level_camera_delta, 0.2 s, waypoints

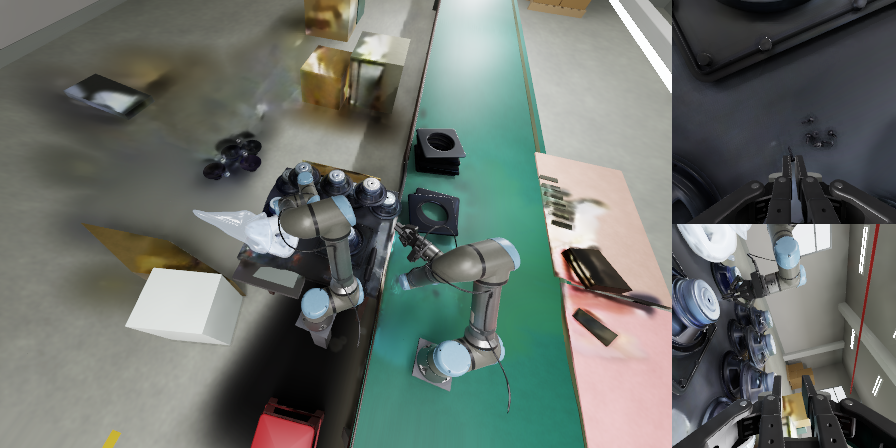R 307 1055 673, -68 0 74, 18 -97 16, 24. L -145 1254 890, 1 100 0, -69 0 -73, 7. Camera 1304, 1 84 55, 100 -1 0

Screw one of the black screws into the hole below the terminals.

R500500500500500500501 L498489502501500500493
